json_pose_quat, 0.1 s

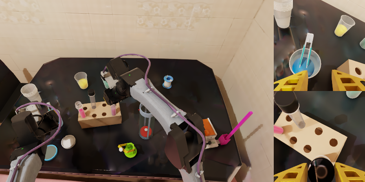R 396 106 184, 31 44 -84, 68 -73 -13, 30. L 305 367 157, 86 23 -45, 39 -87 31, 26. Camera -61 -31 788, 64 4 -77, 7 -100 0
{"right": {"position": [0.396, 0.106, 0.184], "rotation": [0.157, -0.900, -0.335, -0.230], "gripper": 0.030}, "left": {"position": [0.305, 0.367, 0.157], "rotation": [0.026, 0.813, 0.257, 0.522], "gripper": 0.026}}

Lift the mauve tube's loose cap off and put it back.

{"right": {"position": [0.399, 0.105, 0.190], "rotation": [0.160, -0.898, -0.331, -0.240], "gripper": 0.000}, "left": {"position": [0.309, 0.361, 0.157], "rotation": [0.124, 0.810, 0.335, 0.466]}}
